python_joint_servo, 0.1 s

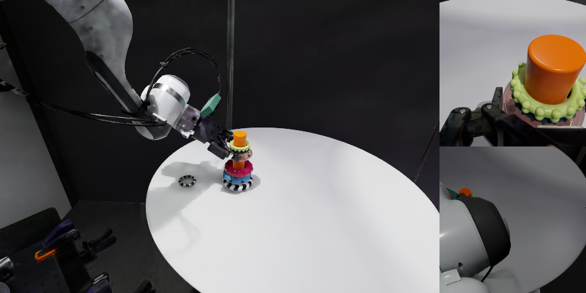R joints 11 31 -6 -114 -93 135 -41, 684 -80 124, 51 -70 -50, -81 -59 0, 86. Camera 185 -493 500, 61 63 -48, 71 -70 -1
arm.servo_j([0.184, 0.539, -0.108, -1.982, -1.631, 2.350, -0.710])
arm.gripper.move(0.086)

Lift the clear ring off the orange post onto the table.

arm.servo_j([0.183, 0.420, -0.106, -2.029, -1.575, 2.350, -0.808])
arm.gripper.move(0.046)
